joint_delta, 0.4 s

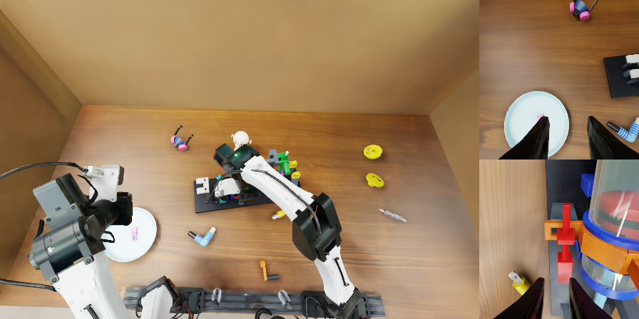R joints 42 128 115 -81 9 -56, 322 12 99, 3 -17 -99, 99 15 0, 21. L joints 35 60 79 -75 16 28, 221 338 310, 63 6 -77, 4 -100 -4, 31. Camera 12 40 895, 49 1 -87, 3 -100 0

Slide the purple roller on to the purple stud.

R489349298551582439522 L500500500500500500501
